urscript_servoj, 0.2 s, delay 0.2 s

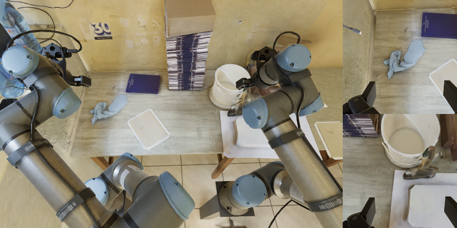R joints -67 -56 -114 -77 80 18, 384 -337 374, 41 -2 -91, 4 -100 3, 88. L joints -45 -53 -111 -84 71 40, 372 371 419, 49 3 -87, 1 -100 -2, 87. Camera -132 14 1024, 51 -2 -86, -2 -100 1
servoj([-1.1748, -0.9851, -1.9932, -1.3467, 1.4026, 0.3072]) # right
rq_move(0) # right
servoj([-0.7809, -0.9205, -1.9296, -1.4607, 1.2379, 0.7031]) # left
rq_move(2) # left

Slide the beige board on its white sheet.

servoj([-0.8902, -1.0980, -2.0867, -1.3767, 1.2912, 0.4510]) # right
